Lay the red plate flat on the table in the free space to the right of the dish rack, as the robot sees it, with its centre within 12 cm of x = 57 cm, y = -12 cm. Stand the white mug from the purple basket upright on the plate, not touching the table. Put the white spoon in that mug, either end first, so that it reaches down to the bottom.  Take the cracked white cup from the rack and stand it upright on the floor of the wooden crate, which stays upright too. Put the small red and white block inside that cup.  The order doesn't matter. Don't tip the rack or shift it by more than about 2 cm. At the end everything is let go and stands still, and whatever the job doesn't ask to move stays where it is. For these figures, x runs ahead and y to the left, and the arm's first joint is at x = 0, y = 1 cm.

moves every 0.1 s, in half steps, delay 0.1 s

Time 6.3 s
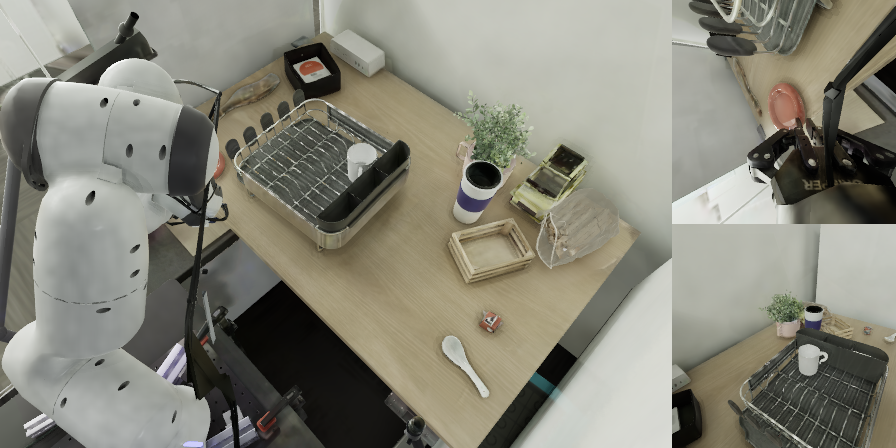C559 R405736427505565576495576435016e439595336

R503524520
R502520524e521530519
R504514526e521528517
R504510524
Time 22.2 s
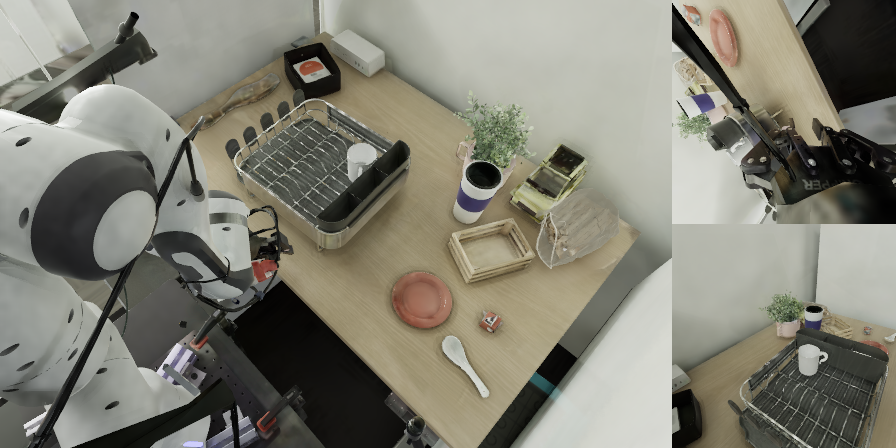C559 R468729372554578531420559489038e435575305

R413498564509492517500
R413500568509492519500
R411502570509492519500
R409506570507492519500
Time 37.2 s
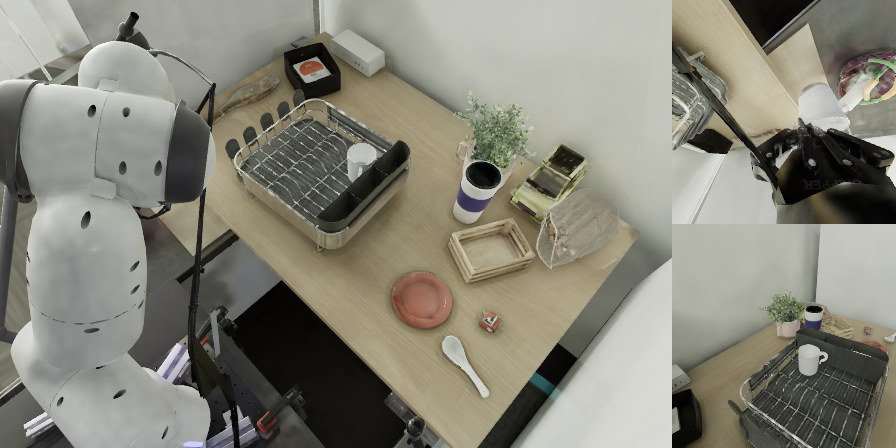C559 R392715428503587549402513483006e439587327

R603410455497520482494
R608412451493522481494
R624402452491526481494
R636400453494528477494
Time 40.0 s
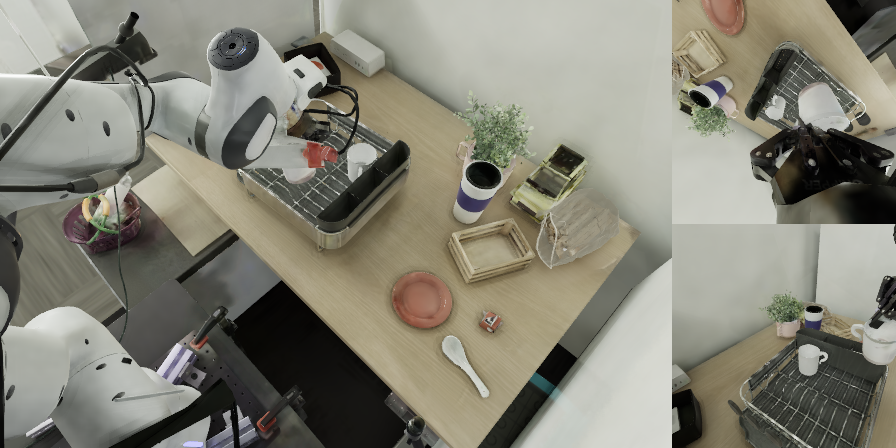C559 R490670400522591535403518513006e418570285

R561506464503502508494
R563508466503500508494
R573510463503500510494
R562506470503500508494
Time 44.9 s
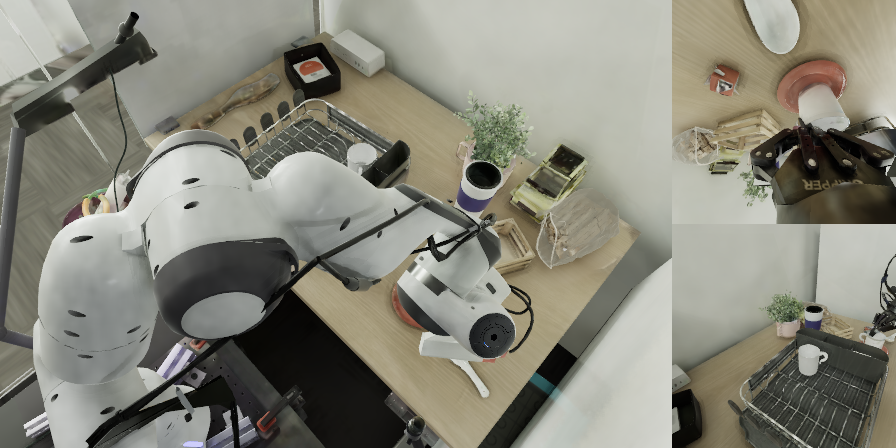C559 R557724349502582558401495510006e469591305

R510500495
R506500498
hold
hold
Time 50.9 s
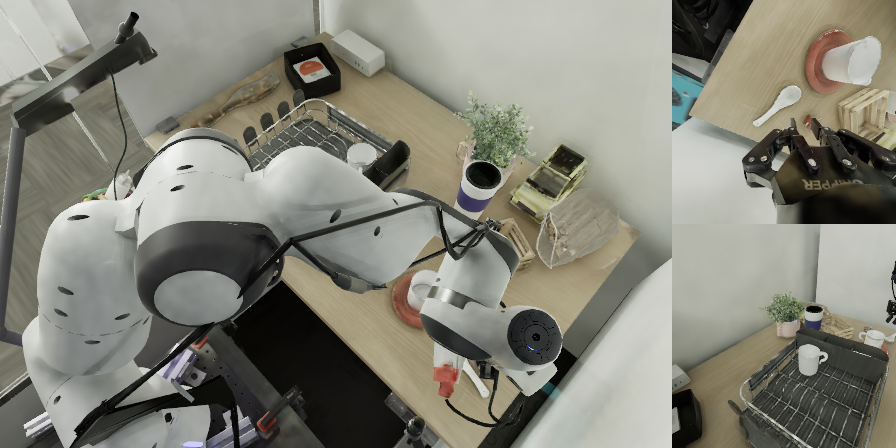C559 R572720316509596526518472594033e468591308

R508516465490546527500
R506516464488546527500
R506518464488546527500
R506518464488546527500
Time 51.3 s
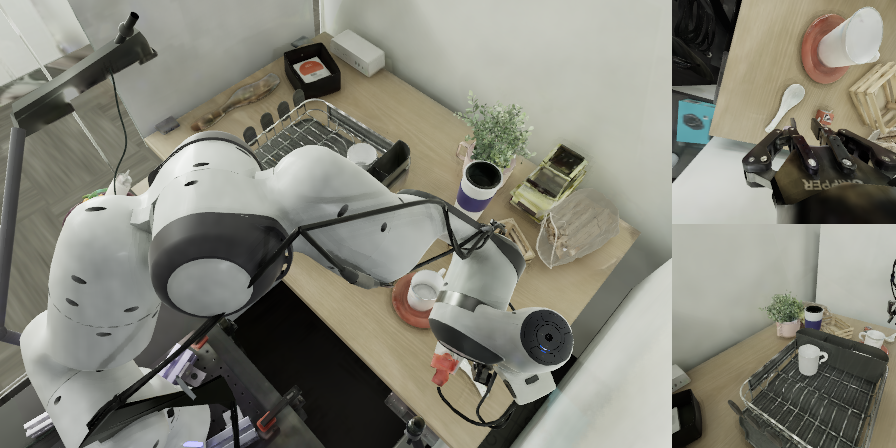C559 R572722312505597522544478587033e470594311

R505518464488546527500
R505518462488546527500
R505516464488544527500
R504512468490534523500
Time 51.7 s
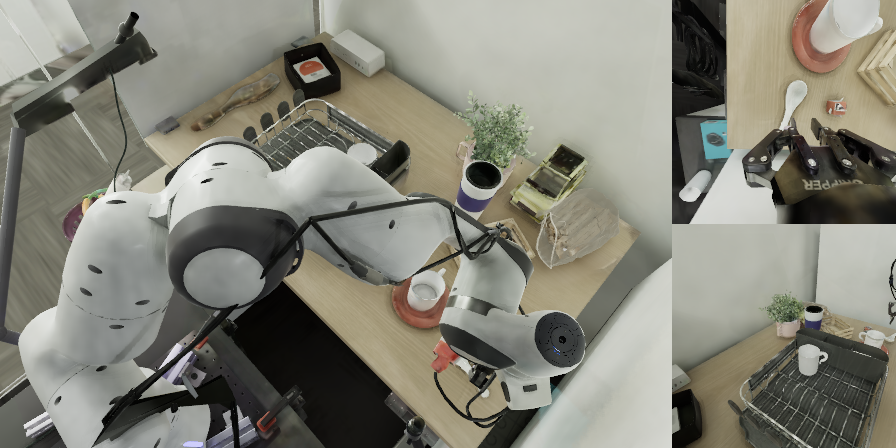C559 R573724309501598519564485576033e472597313

R502510470490528521500
R500510472491526519500
R500510472491526519500
R498508476493518518500
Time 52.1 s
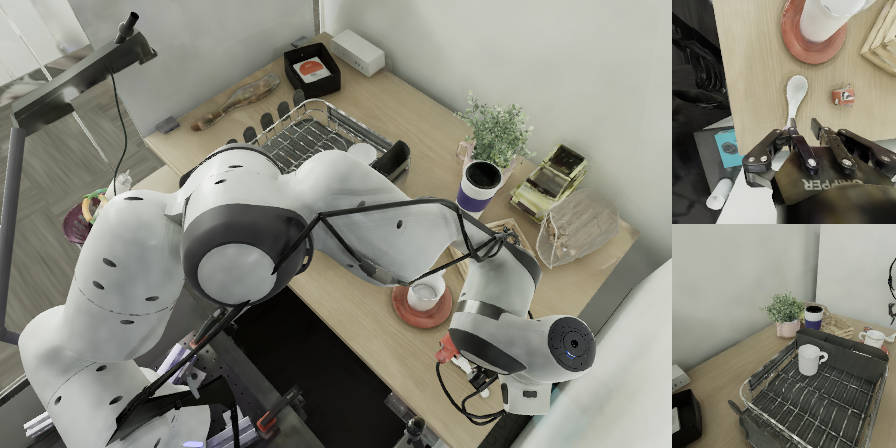C559 R574726307497598517576491564033e475600314

R498506476493516518500
R498504476493516518500
R498502478493512514500
R497500480495506512500
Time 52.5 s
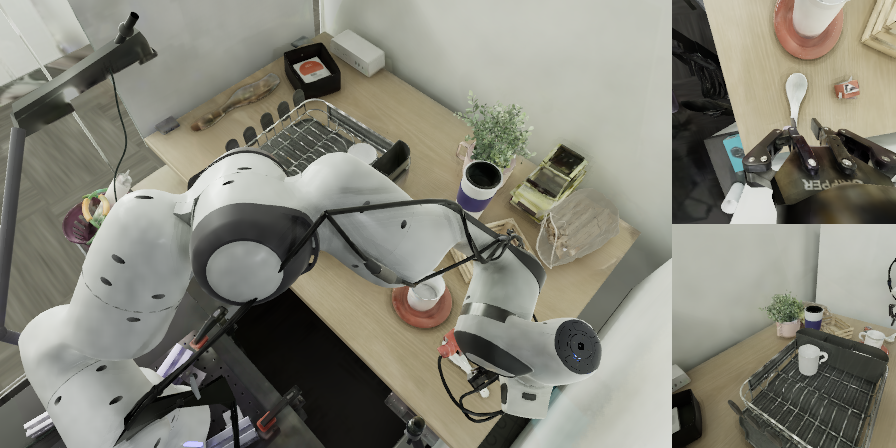C559 R574728305495599516583495556033e476602315

R497500482495502512500e513508491
R495498484495500510500
R497496486497500510500
R495498488497500510500
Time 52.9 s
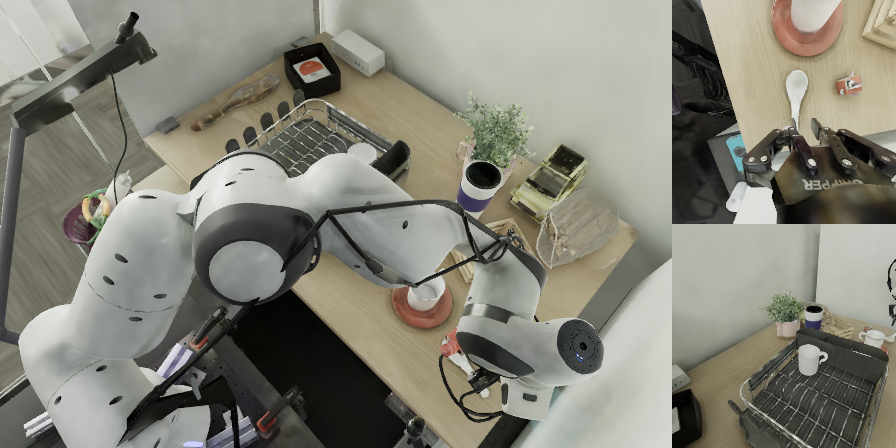C559 R574728304494599515583497555033e477603315

R497498490499500508500
R498500494
hold
hold
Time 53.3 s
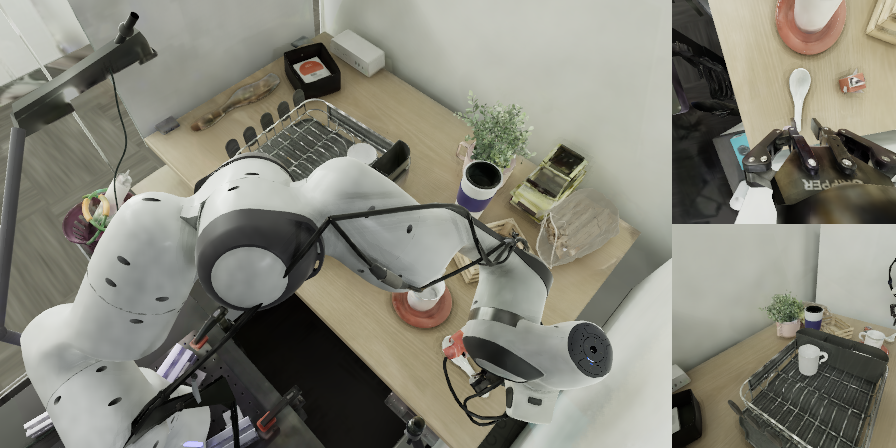C559 R574727302490598514584500555033e477603314

R500502504
hold
hold
hold
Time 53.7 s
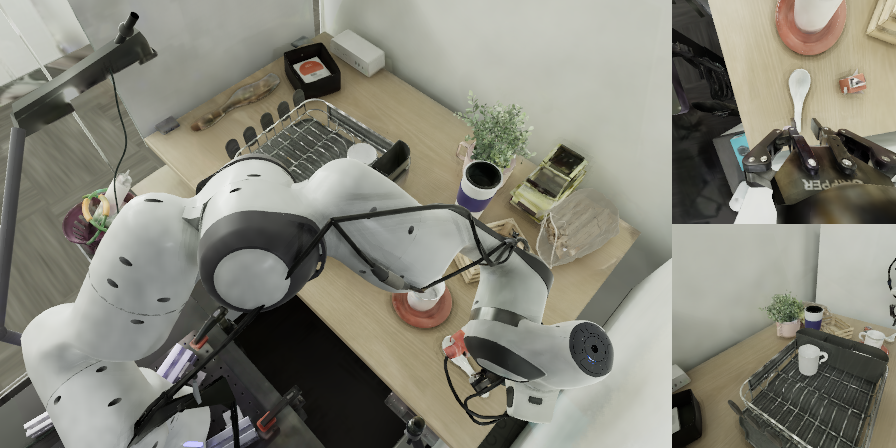C559 R574728303490598514583501555033e478604314

hold
R498520500
R496540500
R494552500
R498558498
R504552498
R510542501502502494500
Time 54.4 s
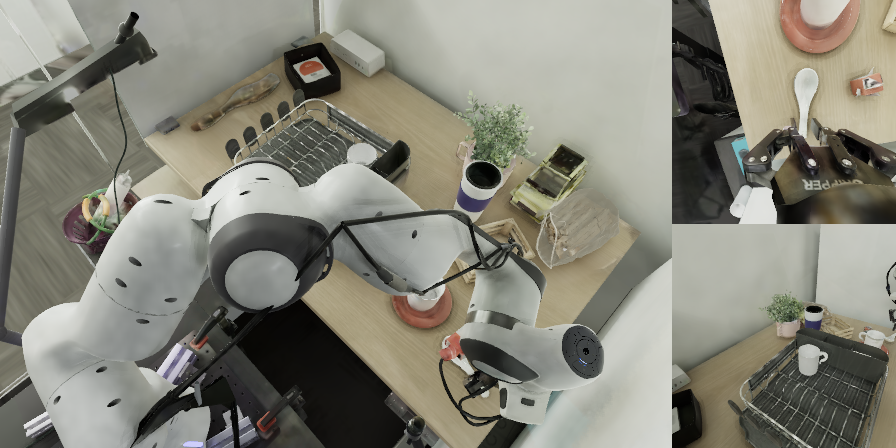C559 R571735303487598513583504555033e480607315

R514532501503500492500
R516524503503500492500
R516522501503500492500
R514522501503500492500
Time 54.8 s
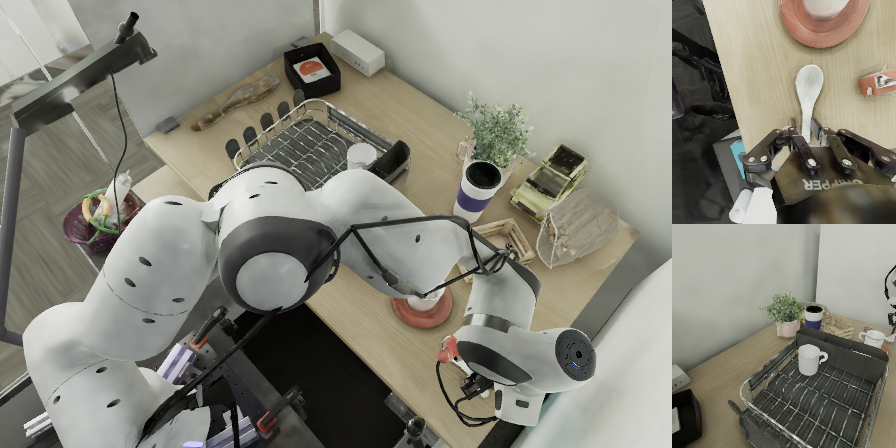C559 R571738303487598513584504554033e481609315

R514520501503498492500
R516520501503498492500
R516514501505498490500
R516512501505498490500
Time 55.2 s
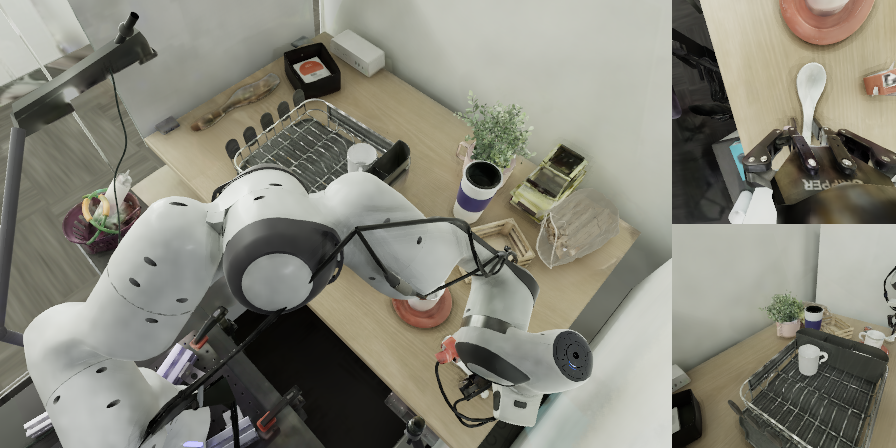C559 R571740303486598513584505554033e482610315

R514510501505500492500
R512510501503500492500
R512510501503500492466
R512510501503500492466
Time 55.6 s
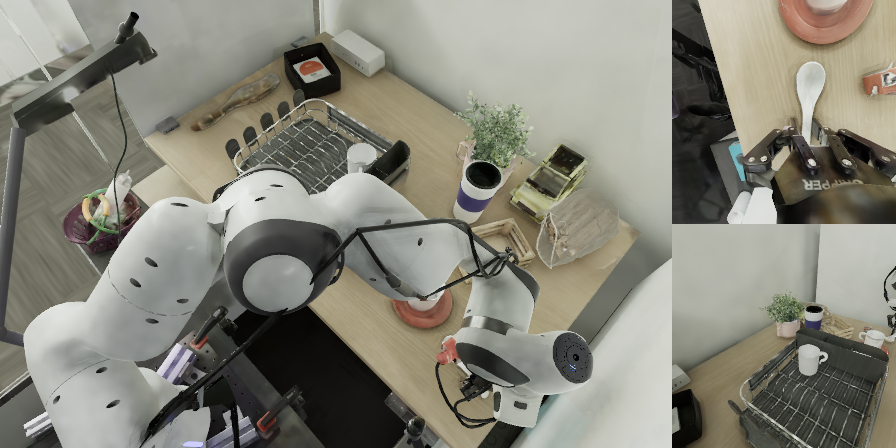C559 R571740303487598513584504554032e482610315

R508510501502498494469
R502510496500498496478
R498510494500500498485
R496508494498500500485
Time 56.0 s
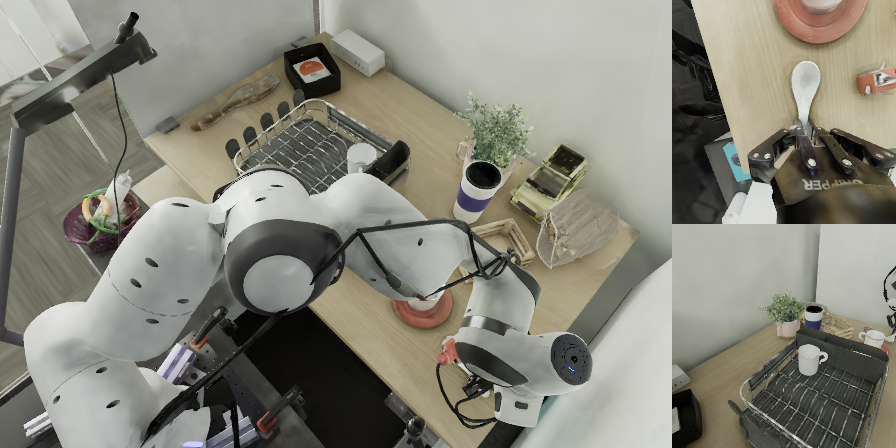C559 R573740303490598515584500555015e482610315

R496508496498500500485
R496508496
R496508496
R496508496
R496508496
R496482496
R496456496
R496434496
R496414496
R492420501
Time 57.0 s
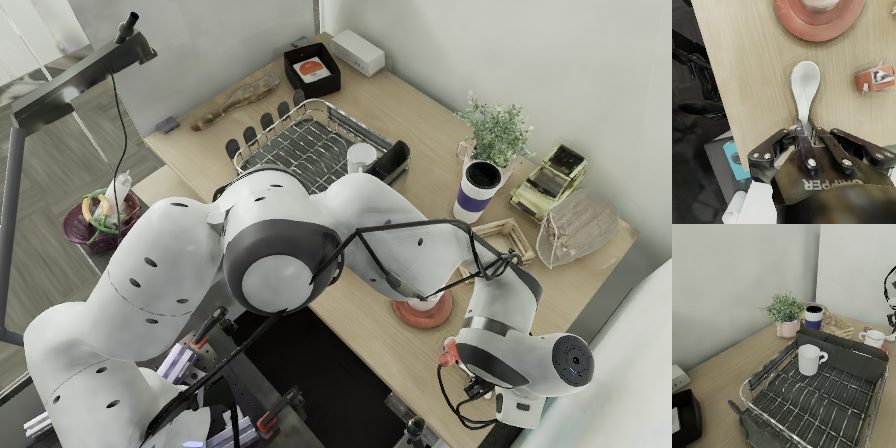C559 R575738302492599514584499555015e481609315

R484434505
R476452504500502506490
R472466502499502508490
R470470502499502508490
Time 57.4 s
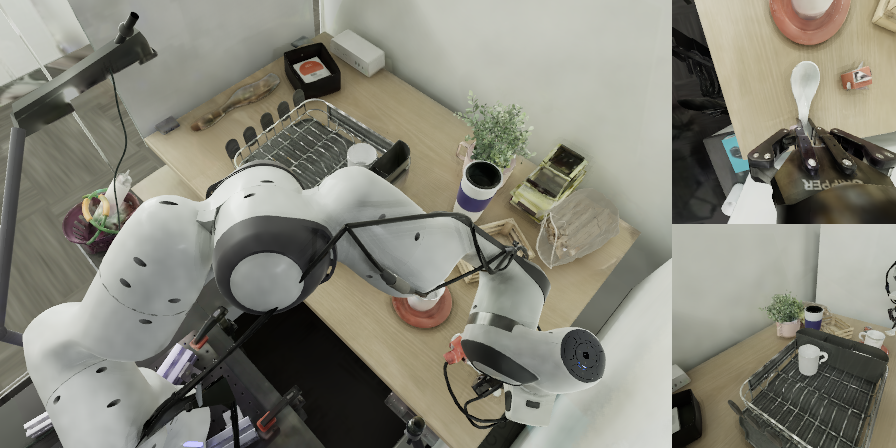C559 R576733303493599515583497556015e480607314

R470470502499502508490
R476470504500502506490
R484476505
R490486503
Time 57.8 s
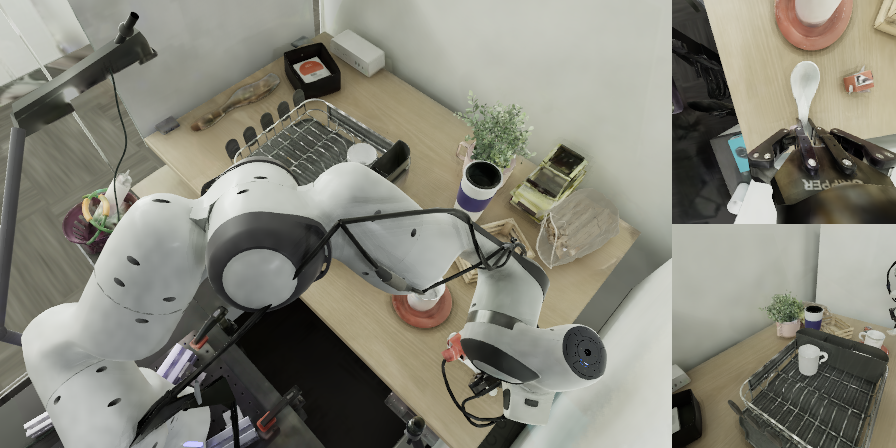C559 R573730303490599514584500555014e479605314

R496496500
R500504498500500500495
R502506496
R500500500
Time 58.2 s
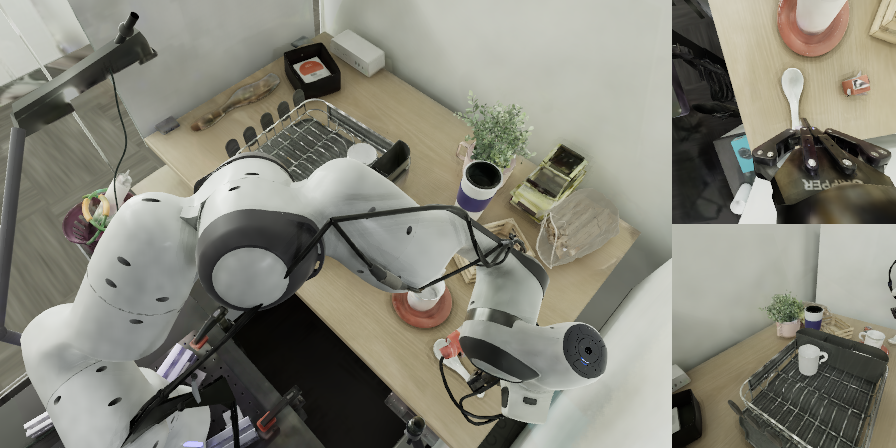C559 R572729303490598515584500555000e477603314

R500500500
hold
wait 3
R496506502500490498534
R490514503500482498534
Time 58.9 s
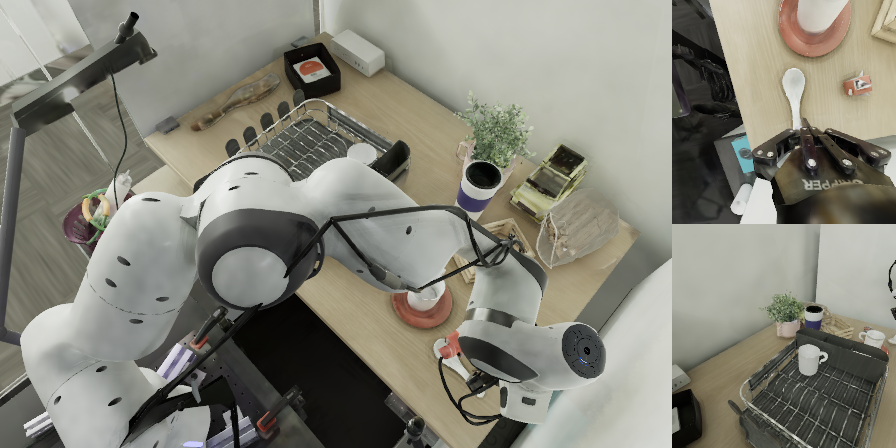C559 R571729303490598515584501555001e477603314

R486528503500480498531
R486538503500480498522
R494546504500486496514
R502550502500492496505
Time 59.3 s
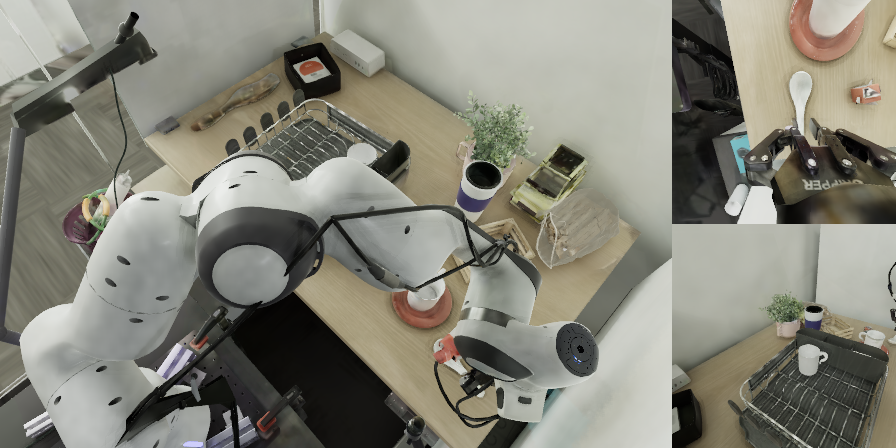C559 R568731304487598514579502561031e477603315

R510544499500494494500
R514542497500496494500
R518540497502498494500
R518536499502498494500
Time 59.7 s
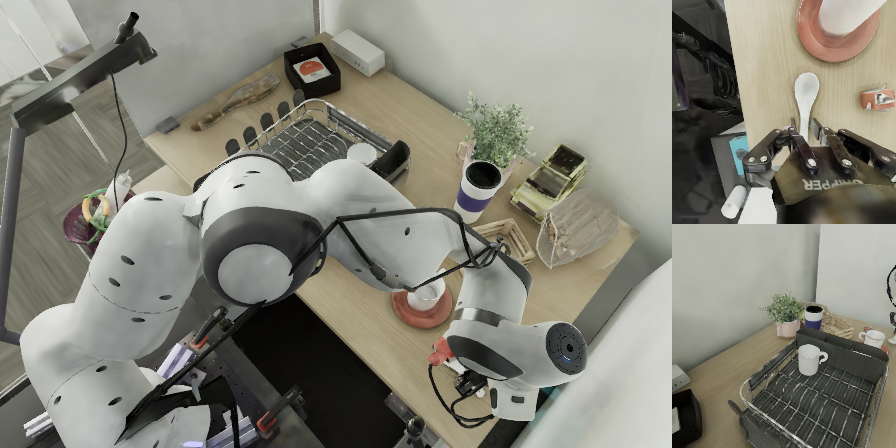C559 R567735304487598513578502563034e477604315

R520534499502498494500
R522534502502500494500
R522534504504500494500
R522536504504500494500
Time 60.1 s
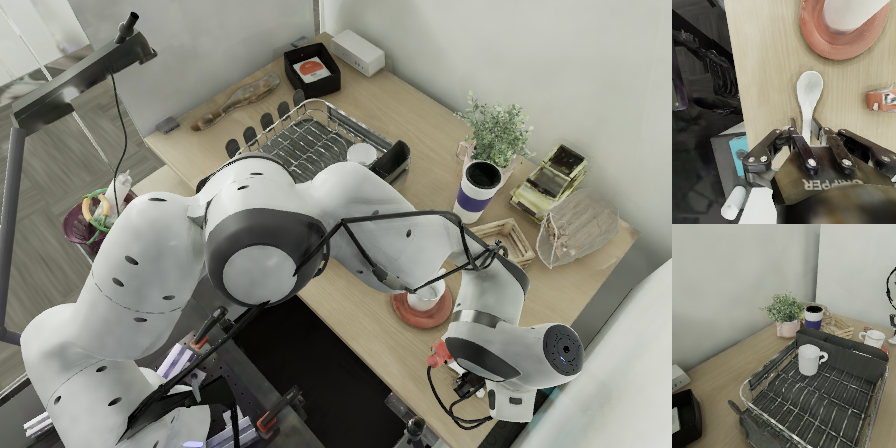C559 R566737303486598512578503563034e478605316

R524536502504500494500
R524538502502500494500
R524534502502498494500
R526528504502498494500
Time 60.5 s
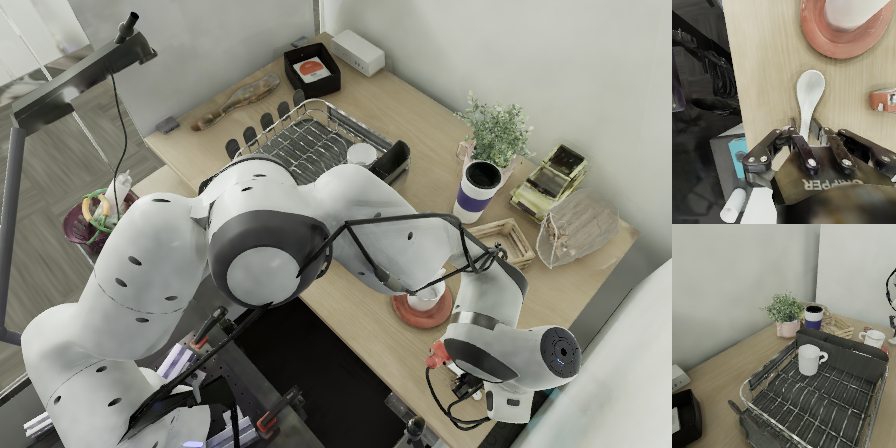C559 R566739303486598512578503563034e479606316

R526524504505498492500
R528522504505500492500
R528522504505500492466
R522520502502500496466
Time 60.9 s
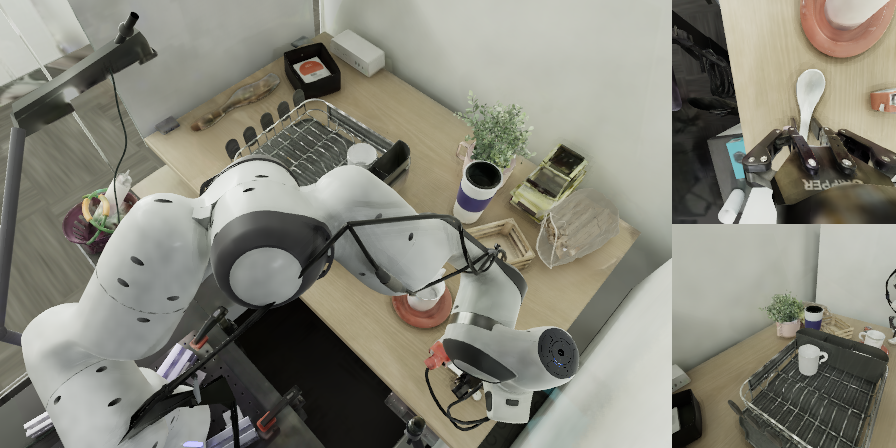C559 R567740304488598513578502563032e479607316

R516514499500498498469
R510514497500500498478
R504514496500500500484
R502514496498500500484
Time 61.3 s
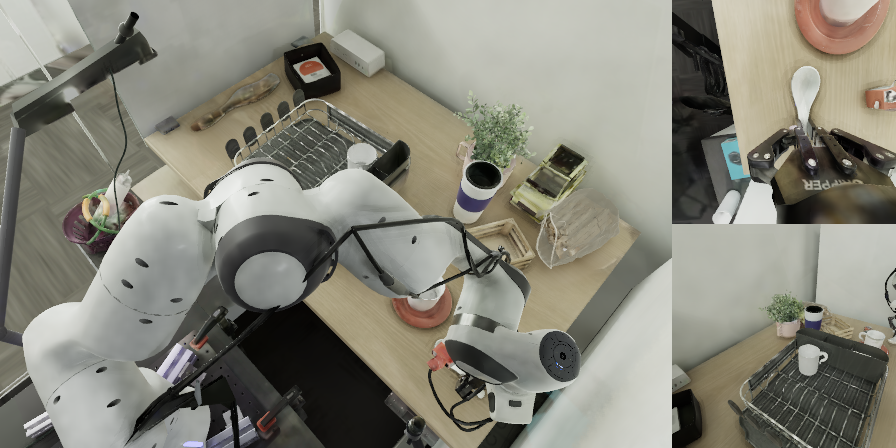C559 R569740304489598514578499563016e480608315

R502514496498500500484
R502514496
R502514496
R502514496
R502514496
R502514496
R502514496
R502514496
R502514496
R502514496
R502514496
R502514496
R502514496
R502500496
R502484496
R502464496
R500444496
R498426496
R492410499
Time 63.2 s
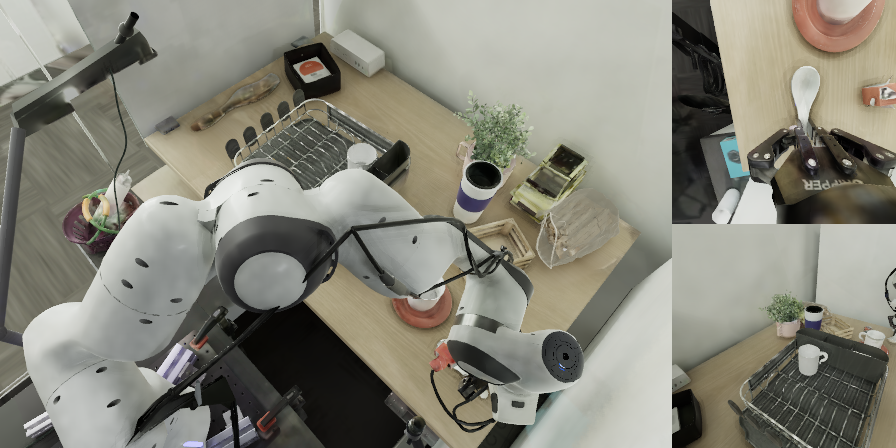C559 R571739303491599514578498563016e480607315

R484420503
R477438506500502506490
R474456504499502508490
R470470502499502508490
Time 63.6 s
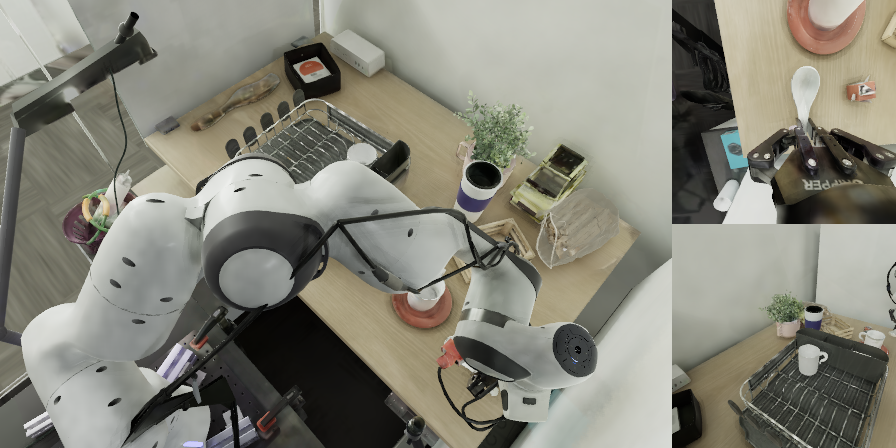C559 R573732304493599514577497564016e478604314

R470474500499502508490
R470474500499502508490
R474474500500502506490
R480478503
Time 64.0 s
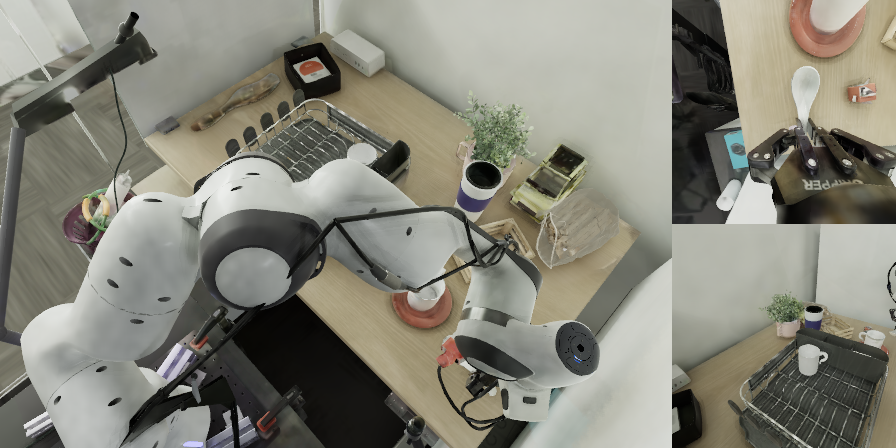C559 R571730303490599513577499564016e477603314

R486486503
R492494501
hold
R502504498
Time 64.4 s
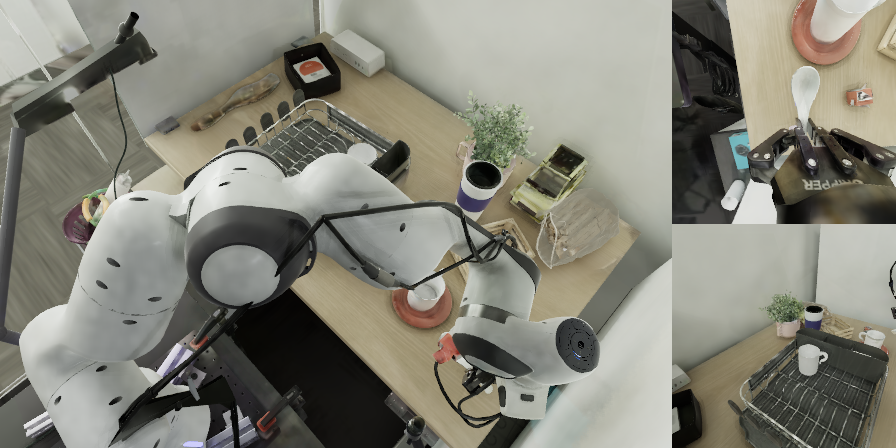C559 R569728304489598514577500563016e475601314

R504504498
R506504498
R506504498
R506504498
R506504498
R506504498
R506504498
R506504498
R506504498
R506504498
R506504498
R506502498
R506502500
R506500500
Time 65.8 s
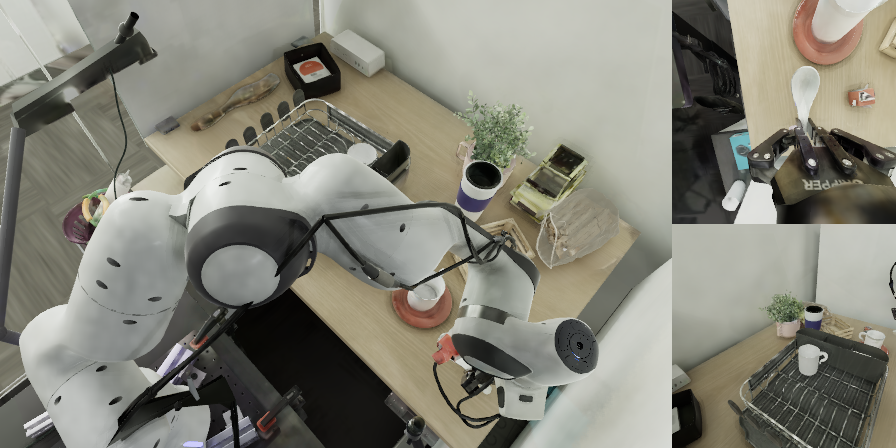C559 R568728304489598514577500563016e475601314

R504500500
hold
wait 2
R500496506502492494490
R499490514507484490490
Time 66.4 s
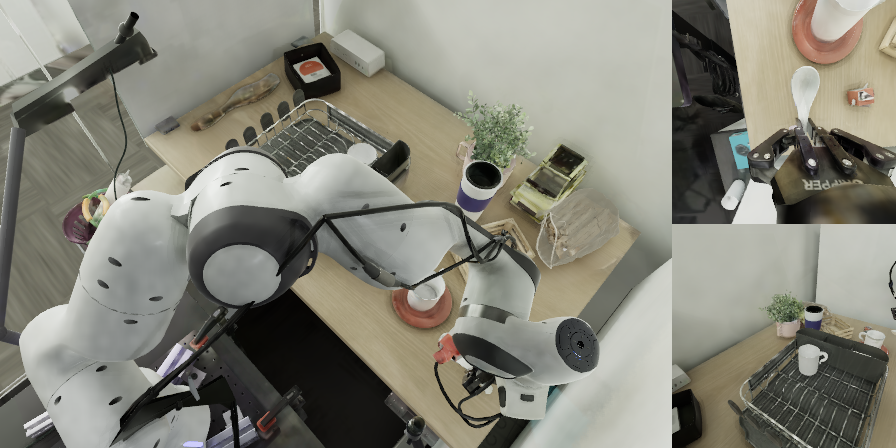C559 R569728304489599513577500564016e476601314

R494482528511472485490
R485476541515464479490
R478468553522460475490
R468464556524458476490
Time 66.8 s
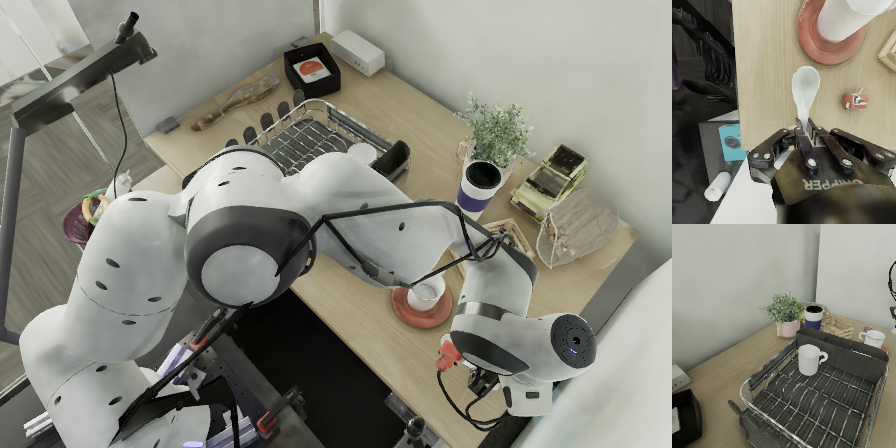C559 R572728305494599514567493574016e475600314

R464460554526456476490
R462458552526456474490
R464458550526456474490
R465460548526456474490
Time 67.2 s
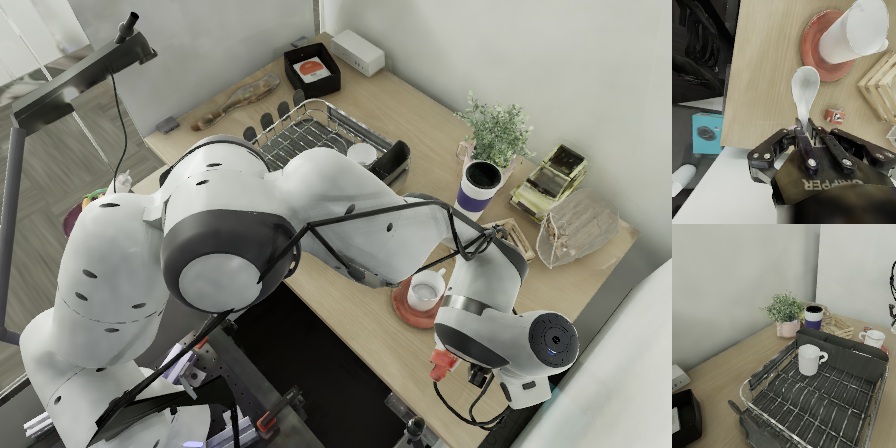C559 R570723312503597523544478587016e471594310

R465460546524456474490
R465460546524456474490
R467462544522456473490
R467462544522456473490
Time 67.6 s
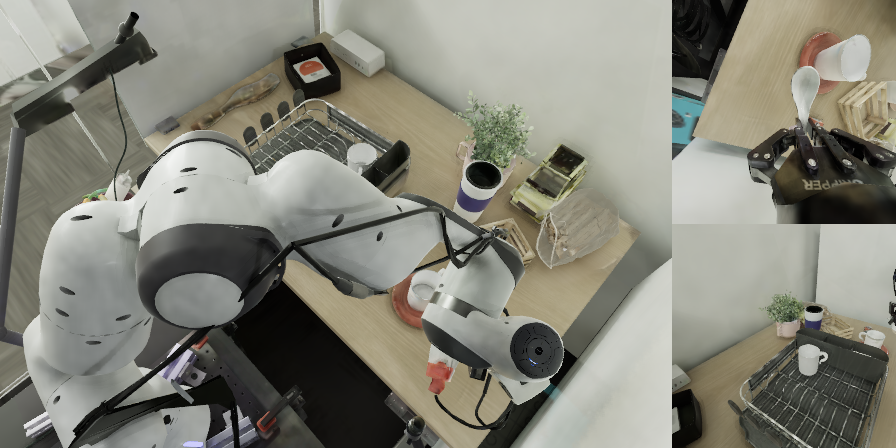C559 R569720317507594533522466591016e468590306

R467462542522456473490
R467462540522456471490
R467464540522454471490
R467464540522454473490
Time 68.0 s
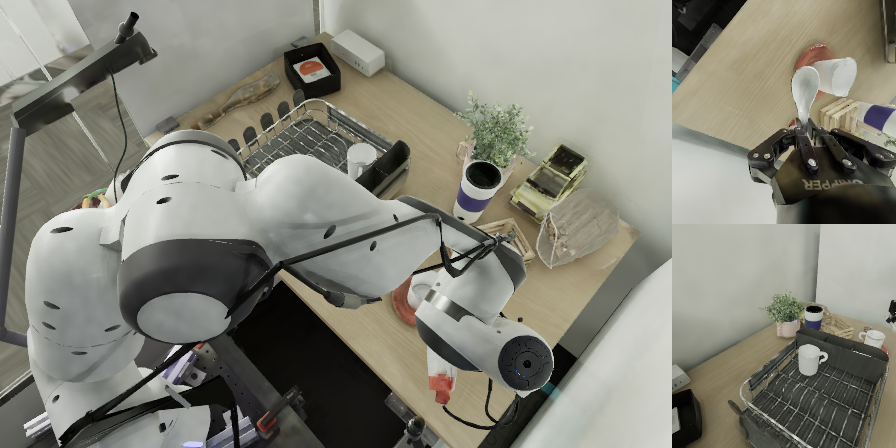C559 R568717322511590543496457590016e466588303

R467464542524454474490
R465462542524454476490
R465460542524454476490
R465460544524454476490
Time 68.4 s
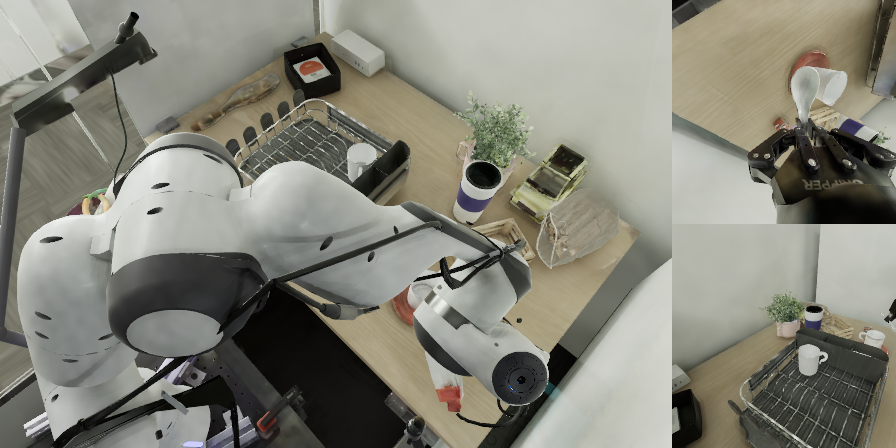C559 R566714327511585552470453583016e466586300

R462452553524456472490
R461446563526458470490
R459440569526458468490
R455438569524458468490
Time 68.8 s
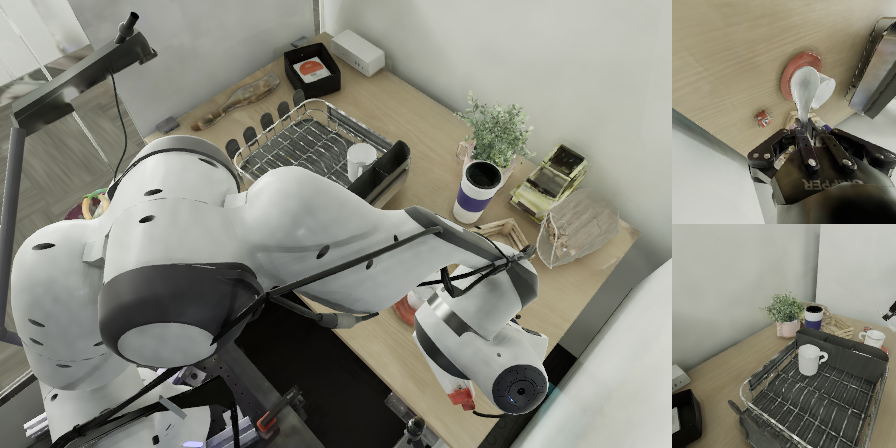C559 R564709334509577563443452567016e465585298

R454440563524460466490
R454442557524460466490
R452446551524460466490
R455450545524460466490
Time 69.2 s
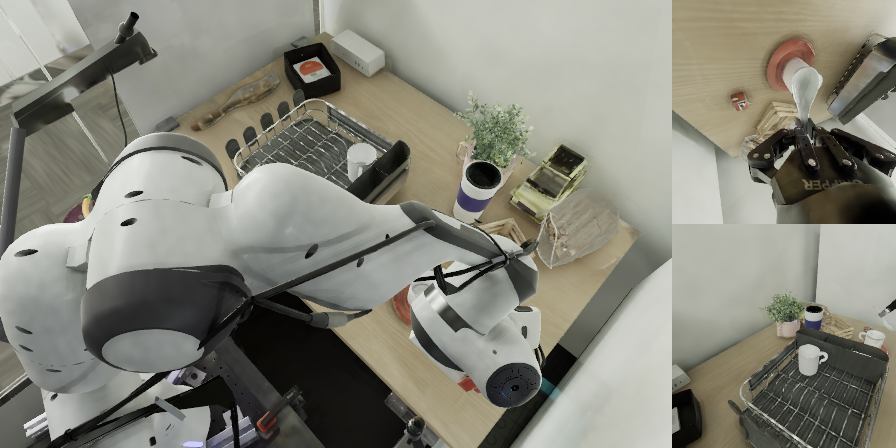C559 R561704341508571570425458551016e463584297

R457452541524460466490
R457454539524460468490
R457454539524460468490
R461454539526462466490
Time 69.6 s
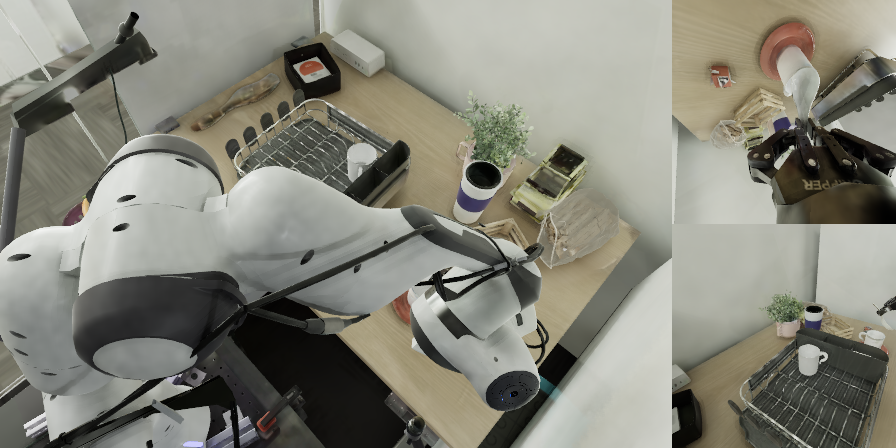C559 R558699346503564577410468530016e463583295

R465454538524464468490
R469456536524466470490
R472458534522464467490
R476460534524464468490
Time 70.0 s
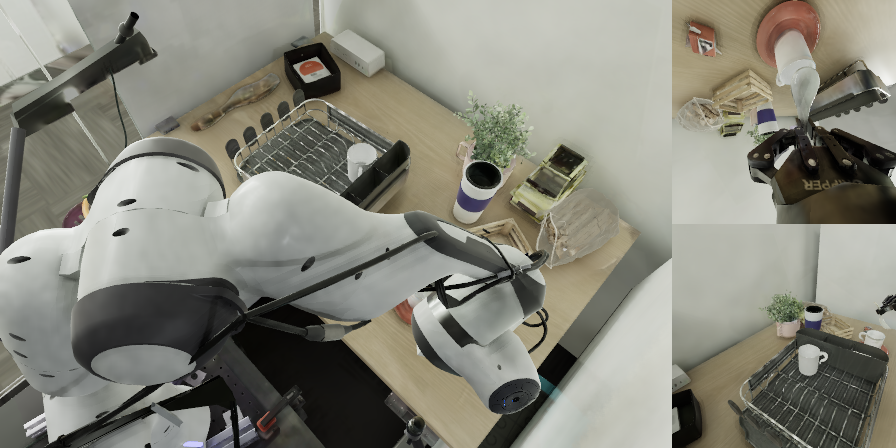C559 R553695350496555583402482508016e463583294

R480468531522466471490
R484476527520470475490
R486498525513480483490
R488514523509488491490
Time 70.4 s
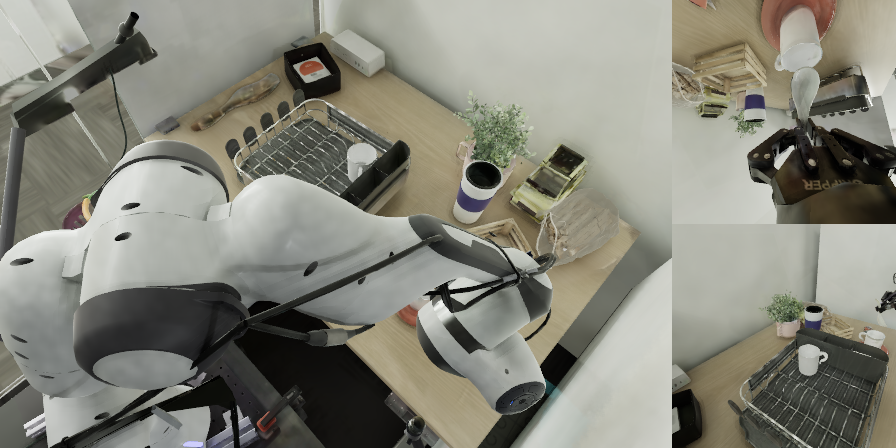C559 R551692353492550586400494494016e464584294

R488530521506492496490e524516500
R493538518508494499490e528520500
R499552512506498498490
R503562508506500498490
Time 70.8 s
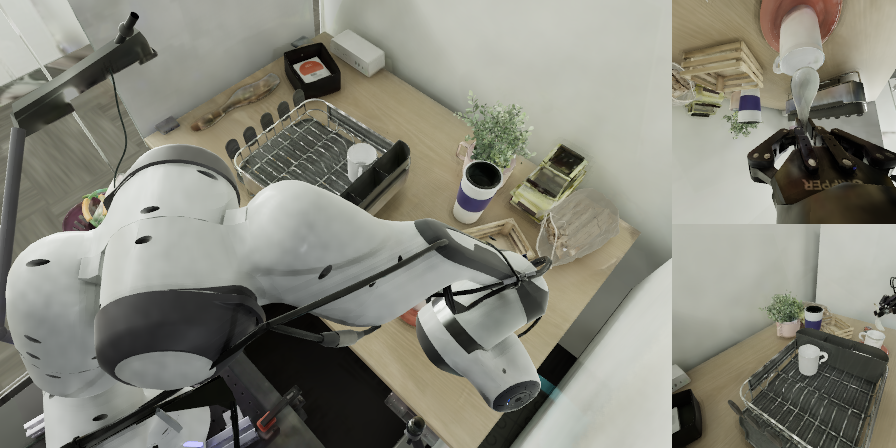C559 R550697354489549586401496489016e467586294

R505566508
R505562510
R507552513
R507540513
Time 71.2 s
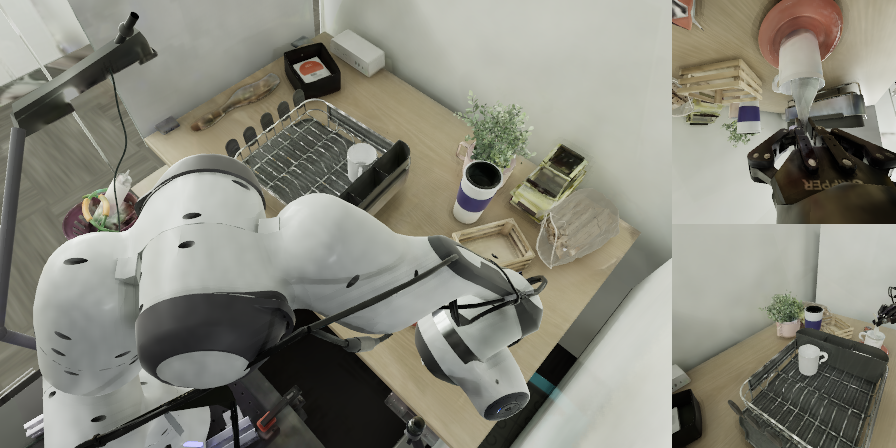C559 R549707353488549587401496489016e472590295

R507530515
R507522515
R507518513
R507512513
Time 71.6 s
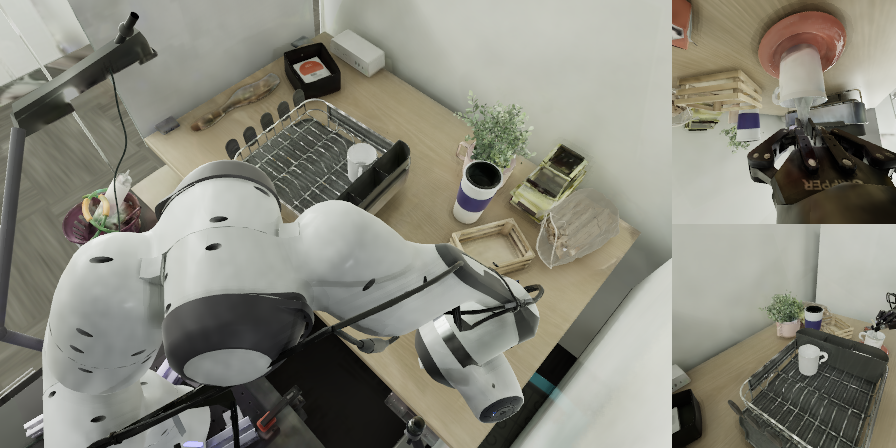C559 R549713353488548587401495489016e475593296

R507510513
R507510513
R505512514
R505510514
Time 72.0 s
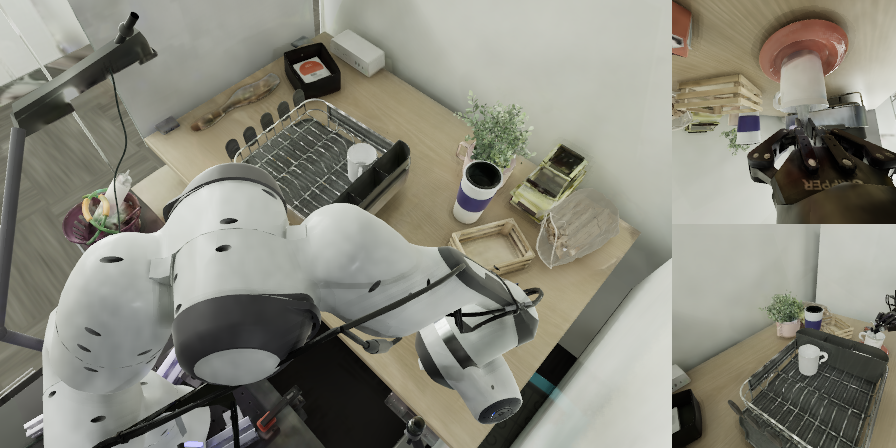C559 R549715353488548587401496489016e477594297

R505506514
R505502512
R505498512
R505496512
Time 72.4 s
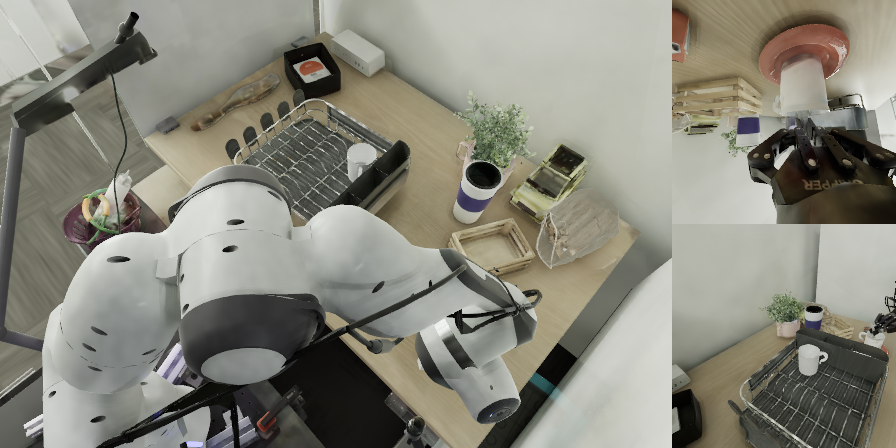C559 R549717354488548587401496489016e478595297

R503498510502500496517
R502500506500500498517
R502500502500500498517
R502500500500500500510
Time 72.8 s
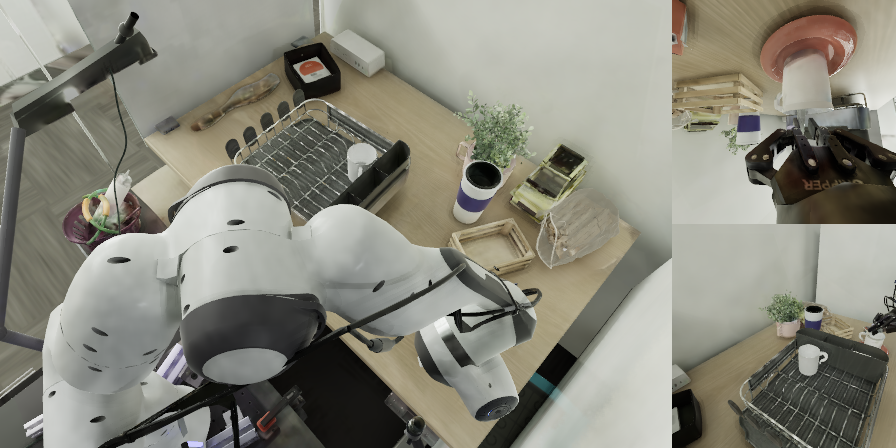C559 R550716355489547587401497489028e478596297

hold
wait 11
R499484480
R499466460
R499446458496494498500
